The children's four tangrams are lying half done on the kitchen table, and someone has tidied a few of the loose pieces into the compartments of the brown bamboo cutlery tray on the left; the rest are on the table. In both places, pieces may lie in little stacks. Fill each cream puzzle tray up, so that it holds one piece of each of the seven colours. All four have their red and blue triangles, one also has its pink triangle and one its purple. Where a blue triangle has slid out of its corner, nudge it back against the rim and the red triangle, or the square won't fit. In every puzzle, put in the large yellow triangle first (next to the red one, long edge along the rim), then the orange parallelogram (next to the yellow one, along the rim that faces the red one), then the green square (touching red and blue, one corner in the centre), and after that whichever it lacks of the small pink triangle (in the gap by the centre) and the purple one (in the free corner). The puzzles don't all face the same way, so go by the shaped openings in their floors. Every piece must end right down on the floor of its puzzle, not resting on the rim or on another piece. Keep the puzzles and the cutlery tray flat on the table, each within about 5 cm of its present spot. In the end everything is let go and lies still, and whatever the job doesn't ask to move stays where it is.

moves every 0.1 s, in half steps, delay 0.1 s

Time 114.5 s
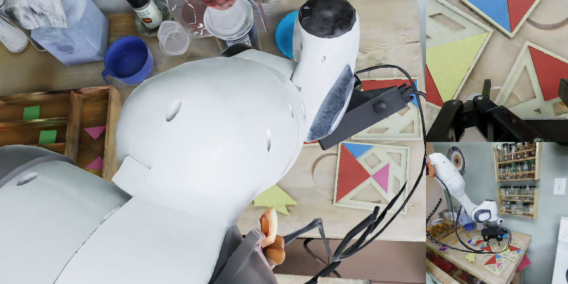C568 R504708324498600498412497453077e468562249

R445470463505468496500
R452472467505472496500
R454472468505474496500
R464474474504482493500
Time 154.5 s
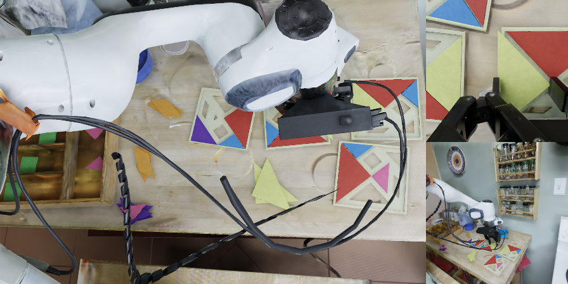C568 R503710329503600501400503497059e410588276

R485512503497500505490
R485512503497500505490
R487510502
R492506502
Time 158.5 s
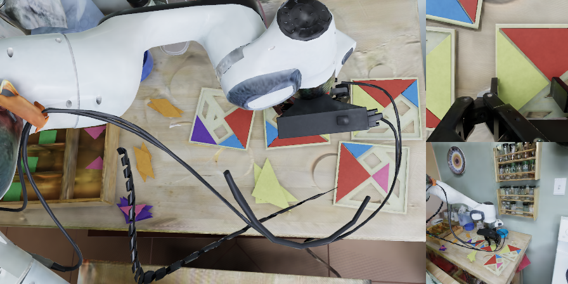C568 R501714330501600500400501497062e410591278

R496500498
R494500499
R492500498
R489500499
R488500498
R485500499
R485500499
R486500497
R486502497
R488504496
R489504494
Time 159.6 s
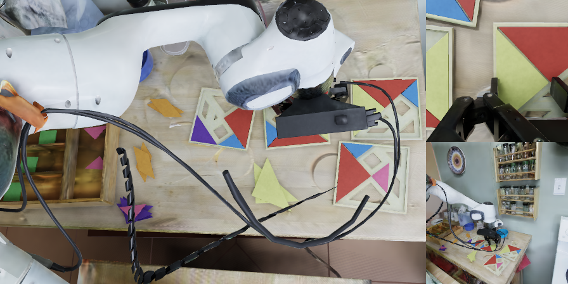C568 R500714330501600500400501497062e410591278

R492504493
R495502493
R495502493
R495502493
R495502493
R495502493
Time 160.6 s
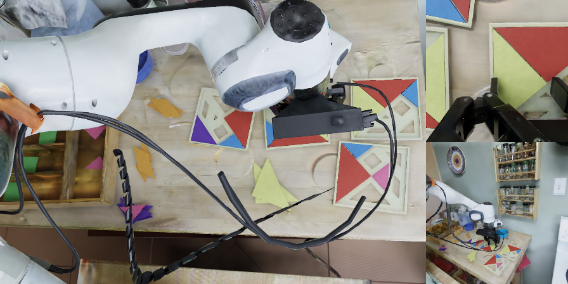C568 R500714330501600500400501498063e409591277

R497502496
R497502496
R497502496
R497502496
R497502496
R497502496
R497502496
R497502496
R497494496
R497486496
R492476489499498502507
R490468485499496502507
R479464468501492503505
R469460456501488503500
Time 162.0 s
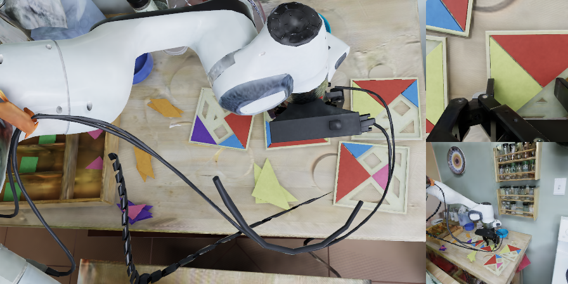C568 R498714328502600499400502498070e407590276

R459462441500480504500
R453464431503474504500
R459470441503474504500
R460474440504472502500
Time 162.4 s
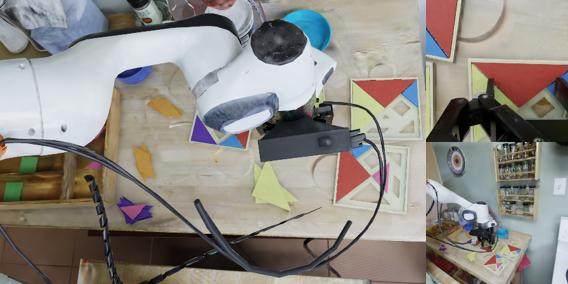C568 R492711318501600498400501493070e402587268

R461478438504470502500
R468478449506472501500
R467482448506470501500
R467484452506472501500
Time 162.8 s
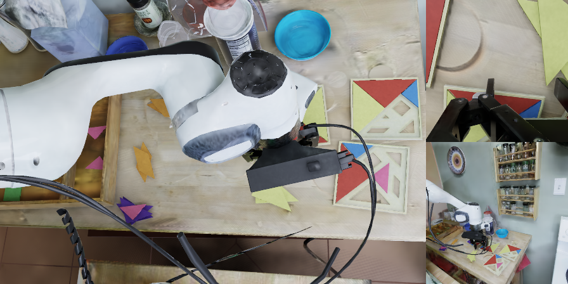C568 R485711307501600497402500482070e398582259

R474484468508476502500
R479486475508480502500e510460451
R483486484509482500500
R485486490511484501500
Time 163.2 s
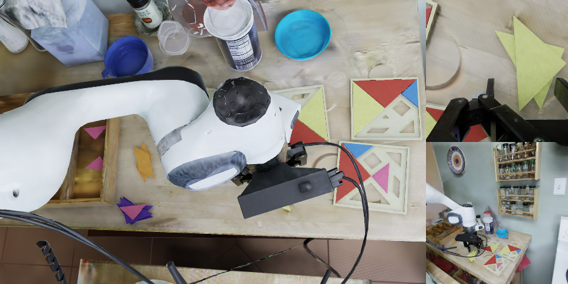C568 R480711297501600496404500473070e396578251

R492486502511486501500
R494486506511488501500
R498486512509490500500
R498486512509490500500
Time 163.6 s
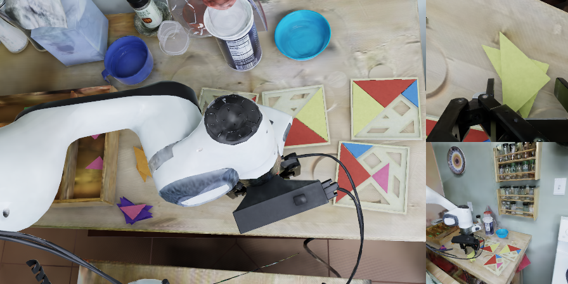C568 R477711293501600496405499470070e395576246

R499486515509490500500
R501484519511490501500
R501484519511492501500
R499484518511492501500e501492485
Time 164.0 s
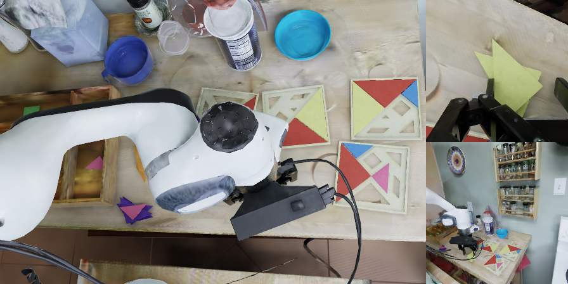C568 R476712290500600495405499468070e394576244

R500486521511492501500e500494487
R503486524510492499500
R505484528510494499500
R509482530510494499500
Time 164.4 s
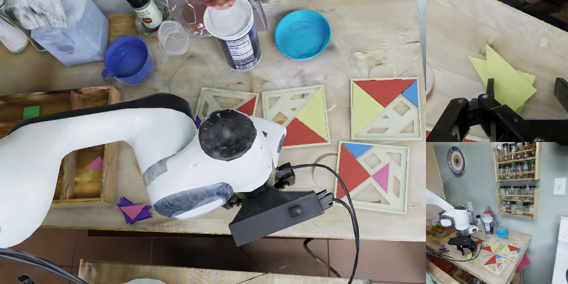C568 R475712288500600496405498468070e394576243

R512482532510494499500
R512482532508494498500
R512484529507494499500
R507488524505496498500
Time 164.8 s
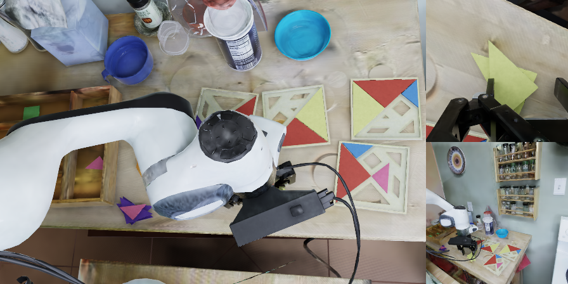C568 R475711290500600498406499466070e394575242

R502492517
R500498509
hold
hold
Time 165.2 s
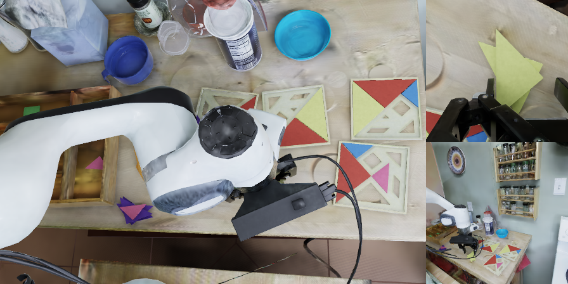C568 R476710292500600500406500465070e394575242

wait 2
R501510498
R501516498
R502518496
R503520495
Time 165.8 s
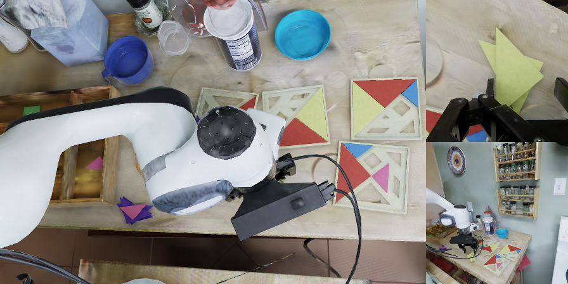C568 R476710293501600501406501465070e394575242

R505522496
R504524497
R503522499
R501520503
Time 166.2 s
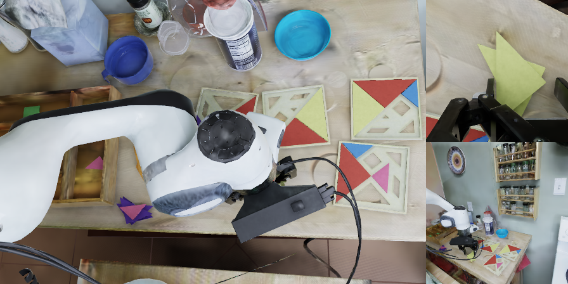C568 R476712292502600500406502465070e394576244

R498516504
R498512504
R498510504
R499508502
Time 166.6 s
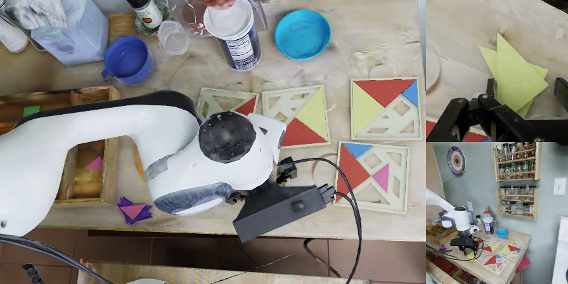C568 R476714292502600500406502465070e394577246

R499508502
R497508501
R497506501
R496504503
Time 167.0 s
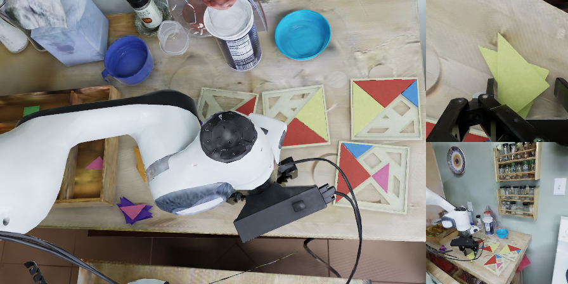C568 R476714292502600500406502465070e395576247

hold
hold
hold
hold
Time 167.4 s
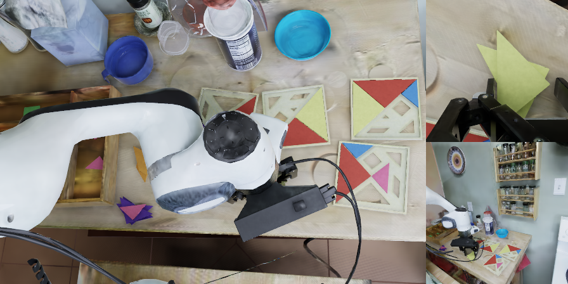C568 R476715293500600500406500465070e396575247

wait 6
R502500496498500499495
R502500496498500499495
hold
hold
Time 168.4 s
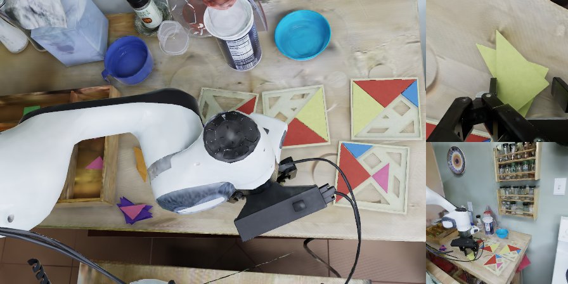C568 R476715293500600500406500465065e396575247

hold
hold
hold
hold
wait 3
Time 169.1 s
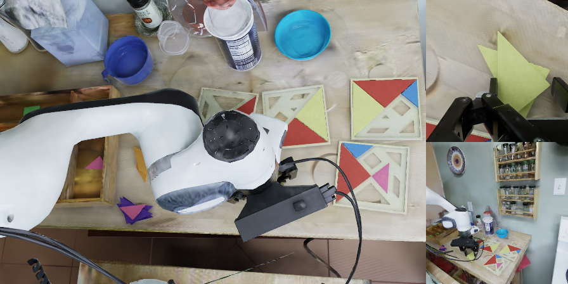C568 R476715292501600500406501465065e396576247

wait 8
R498500499500500500486
R498500499500500500486
R500500500500500500489
R500500500500500500492
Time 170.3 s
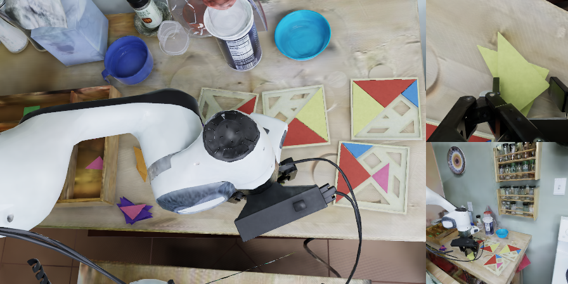C568 R476715292501600500406501465059e396576247

R500500500500500500492
R500500500500500500492
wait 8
R500492500
R500484500
R495474509500498500490
R492466519502494501490
R483466543502484501490
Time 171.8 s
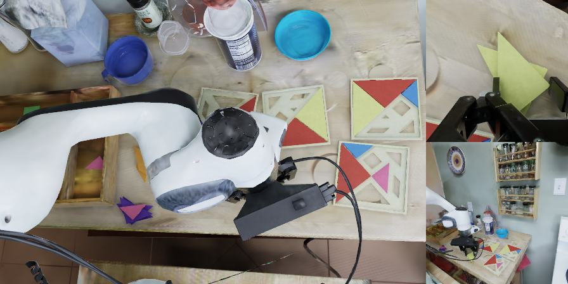C568 R476713292501600499407500464059e395576246

R477468565502474501490
R470472586504462500490
R468476597504452500490
R468480597504444502490
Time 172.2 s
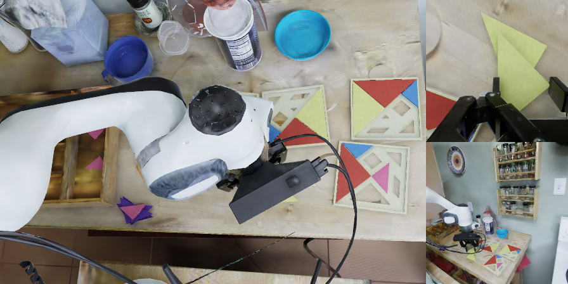C568 R472710300501600498412500453059e394576244

R469486592504440502490
R470490589503440504490
R473494588503440504490
R472496590502440505490
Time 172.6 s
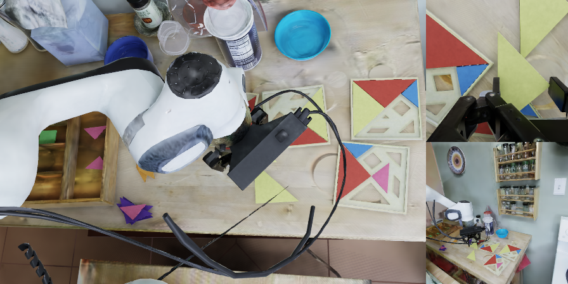C568 R467708312503600499428501431059e394576245

R471498591502440505490
R469498595501440507490
R468500594502442508490
R475498575502456508490
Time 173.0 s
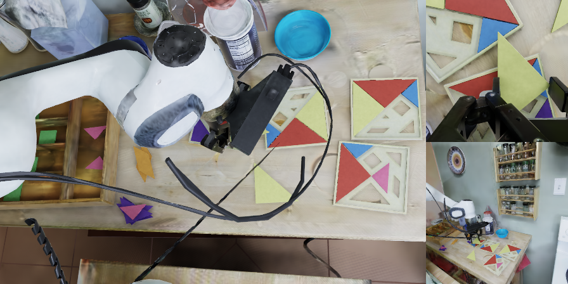C568 R463708323504600498450501414059e395578250

R477498567502464508490
R479498559502468508490
R479500557503470506490
R483498545503476506490
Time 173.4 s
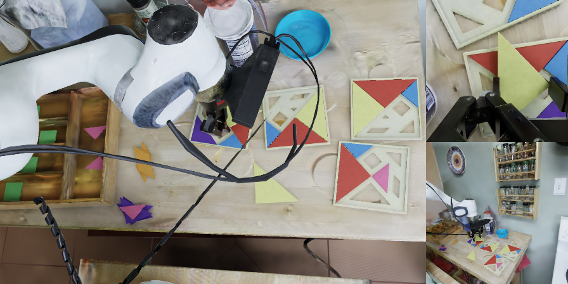C568 R460709331503600499465500406059e397579254

R485500540502480505490
R490500535502484505490
R491502534502486505490
R494502533502486505490
